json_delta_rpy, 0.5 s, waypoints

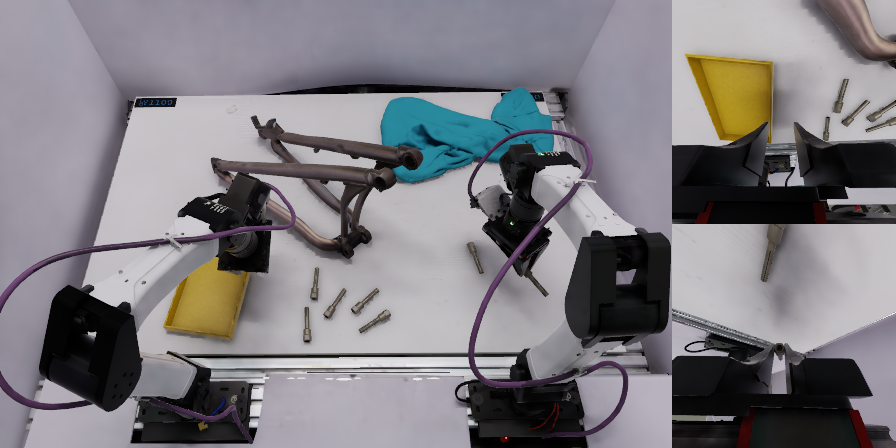R 231 -321 96, -8 -5 -100, 58 -81 0, 17. L 235 208 92, 31 -1 -95, -7 -100 -1, 42. Camera -176 24 953, 51 1 -86, 0 -100 -2

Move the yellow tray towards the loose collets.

{"right": {"rotation": {"roll": 0.0, "pitch": 0.1, "yaw": 0.1}, "grip": 0.00}, "left": {"position": {"x": 3.6, "y": 160.6, "z": -35.8}, "rotation": {"roll": -0.2, "pitch": 7.2, "yaw": -4.6}, "grip": 0.49}}
